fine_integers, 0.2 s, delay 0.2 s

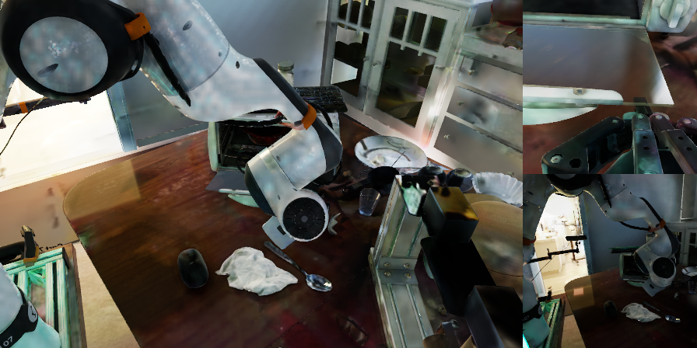R 642 101 63, 42 68 -61, 85 -52 1, 0. Camera 256 -481 678, 34 72 -60, 91 -42 0
64175,10117,6336,-21676,-12208,-10782,2

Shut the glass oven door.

67962,16716,14304,-20691,-11468,-11960,14
